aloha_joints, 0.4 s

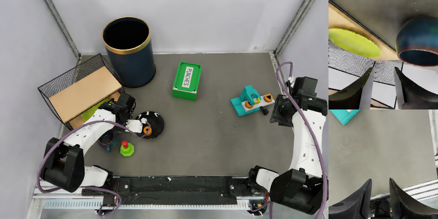R joints -20 65 65 -63 0 0, 222 -384 187, 41 -14 -90, -34 -94 -1, 30. L joints -22 77 49 -51 -22 73, 255 309 99, 29 29 -91, -96 9 -27, 35. Camera -157 31 965, 48 3 -87, 1 -100 -3
[-0.387, 1.350, 0.849, -0.895, -0.387, 1.280, 0.40, -0.345, 1.143, 1.131, -1.101, -0.004, 0.007, 0.34]

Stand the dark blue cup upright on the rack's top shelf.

[-0.395, 1.353, 0.826, -0.936, -0.428, 1.143, 0.41, -0.345, 1.143, 1.131, -1.101, -0.004, 0.007, 0.35]
